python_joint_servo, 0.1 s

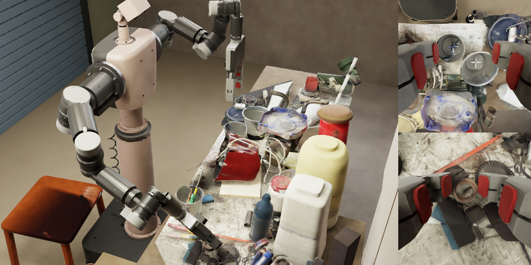R joints -21 42 17 -32 114 74 -87, 523 -420 34, 27 45 -85, 87 -50 1, 45. L joints -165 -108 123 -76 -44 144 119, 390 278 254, -1 6 -100, 6 100 6, 100. Camera 883 -1532 1310, -29 77 -56, 94 35 0
right.servo_j([-0.367, 0.725, 0.299, -0.558, 1.990, 1.291, -1.522])
right.gripper.move(0.045)
left.servo_j([-2.886, -1.884, 2.141, -1.322, -0.768, 2.508, 2.073])
left.gripper.move(0.100)

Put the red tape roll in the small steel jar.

right.servo_j([-0.337, 0.715, 0.291, -0.579, 1.980, 1.308, -1.498])
right.gripper.move(0.044)
